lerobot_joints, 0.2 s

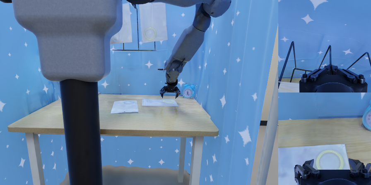R joints 24 27 -107 90 111 7 21, 554 -403 31, 64 -2 -76, -4 -100 -1, 89. L joints -53 -88 46 -63 -163 30 -80, 616 -164 631, 61 -29 -73, -13 -95 27, 5. Camera -609 -239 339, 97 4 -23, 4 -100 0
{"right_j1.pos": 23.6, "right_j2.pos": 26.8, "right_j3.pos": -106.6, "right_j4.pos": 90.5, "right_j5.pos": 111.4, "right_j6.pos": 6.7, "right_j7.pos": 20.8, "right_grip.pos": 100, "left_j1.pos": -52.7, "left_j2.pos": -88.0, "left_j3.pos": 45.7, "left_j4.pos": -63.4, "left_j5.pos": -162.8, "left_j6.pos": 30.0, "left_j7.pos": -80.4, "left_grip.pos": 6}

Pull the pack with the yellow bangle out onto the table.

{"right_j1.pos": 23.7, "right_j2.pos": 26.8, "right_j3.pos": -106.5, "right_j4.pos": 90.5, "right_j5.pos": 111.4, "right_j6.pos": 6.7, "right_j7.pos": 20.8, "right_grip.pos": 100, "left_j1.pos": -52.9, "left_j2.pos": -87.9, "left_j3.pos": 45.5, "left_j4.pos": -63.5, "left_j5.pos": -162.8, "left_j6.pos": 29.9, "left_j7.pos": -80.4, "left_grip.pos": 0}
